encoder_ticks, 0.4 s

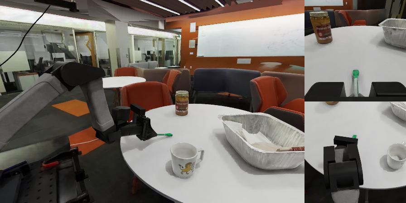R joints 19 148 66 69 18 4, 547 133 42, 98 1 -21, 1 -100 0, 9. Camera 204 -413 419, 50 81 -31, 84 -53 -3
2260,3731,2801,2838,2247,2091,9

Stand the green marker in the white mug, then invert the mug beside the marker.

2267,3717,2799,2762,2256,2111,6
